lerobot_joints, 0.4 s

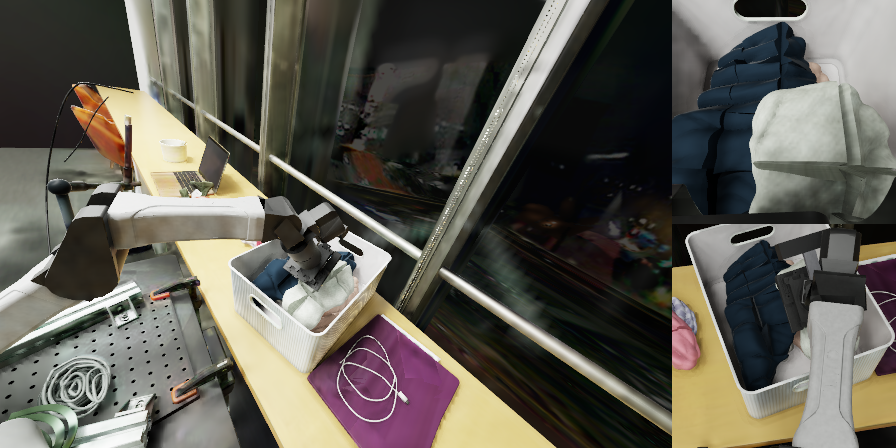R joints -9 140 138 -53 -20 -24, 572 -50 132, 58 24 -78, 37 -93 -2, 51. Camera 300 -398 566, 59 65 -49, 80 -56 21
{"j1.pos": -9.0, "j2.pos": 140.2, "j3.pos": 137.8, "j4.pos": -53.2, "j5.pos": -19.6, "j6.pos": -24.2, "grip.pos": 70}

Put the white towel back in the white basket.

{"j1.pos": -8.8, "j2.pos": 141.9, "j3.pos": 137.0, "j4.pos": -52.0, "j5.pos": -18.4, "j6.pos": -24.7, "grip.pos": 16}
